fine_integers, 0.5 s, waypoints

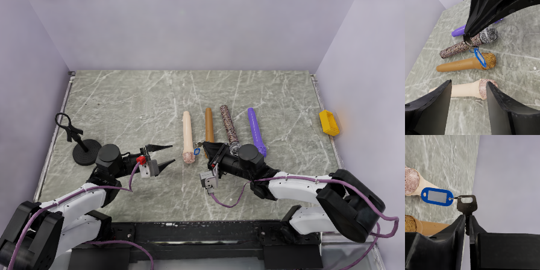R 257 -29 155, 45 86 -24, 25 13 96, 7. L 226 86 166, 30 -95 -5, -82 -23 -52, 43. Camera -181 9 964, 51 -3 -86, -2 -100 3
25699,-2886,15532,7429,22073,17998,659,22566,8648,16575,12225,-15597,17612,4303

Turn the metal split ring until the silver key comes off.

26177,-2350,19906,5869,20180,19092,0,24867,4444,18380,11987,-15628,18377,4218
